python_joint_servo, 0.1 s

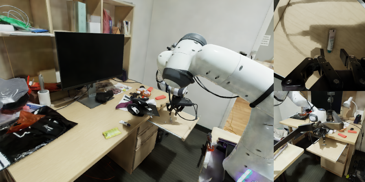R joints 16 72 -55 -113 87 134 -34, 416 -392 -10, 3 -8 -100, 83 55 -2, 40. Camera 178 585 590, 47 -78 -42, -83 -55 10
arm.servo_j([0.281, 1.253, -0.957, -1.969, 1.526, 2.331, -0.588])
arm.gripper.move(0.040)

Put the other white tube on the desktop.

arm.servo_j([0.258, 1.266, -0.950, -1.935, 1.536, 2.327, -0.597])
